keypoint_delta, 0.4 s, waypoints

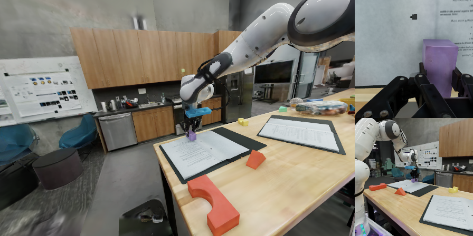R 50 325 682, -3 100 1, -92 -2 -39, 31. Camera 369, -3 30 95, 100 10 0

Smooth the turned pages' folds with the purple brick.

R497467543478499486536501510
